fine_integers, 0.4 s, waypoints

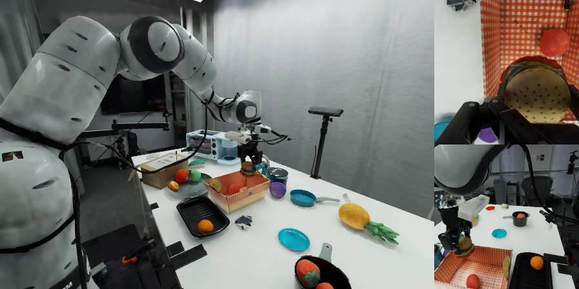R 678 125 160, -1 2 -100, 6 100 2, 70. Camera 107 -411 486, 57 78 -26, 80 -60 -3
67832,12518,16001,-901,-31251,-259,6976

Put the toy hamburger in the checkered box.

68906,13962,15801,-1310,-31389,32,2994
